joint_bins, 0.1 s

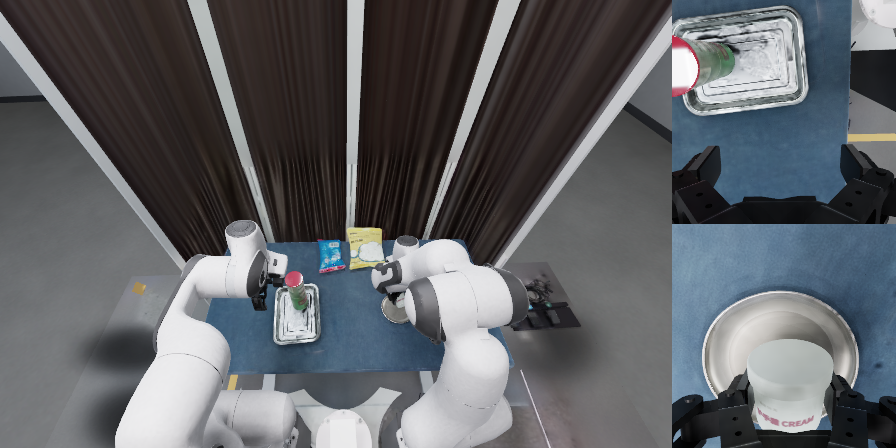R joints 16 13 -11 -141 1 145 -61, 443 -221 62, -15 -5 -99, 34 -94 0, 44. L joints 1 -40 -1 -153 1 113 45, 333 254 313, 0 3 -100, -100 1 0, 85. Camera -105 2 1150, 66 3 -75, 1 -100 -3

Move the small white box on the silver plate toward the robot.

128 128 128 128 128 128 128 13 128 128 128 128 128 128 128 255
